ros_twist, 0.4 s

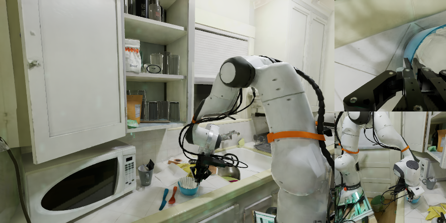R 368 -316 43, 21 18 -96, 78 57 27, 8. Camera 179 560 541, 39 -91 -10, -92 -39 0

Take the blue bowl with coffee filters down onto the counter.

twist: {linear: {x: 0.001, y: 0.000, z: 0.000}, angular: {x: 0.00, y: 0.00, z: 0.00}}
gripper: {position: 0.005}
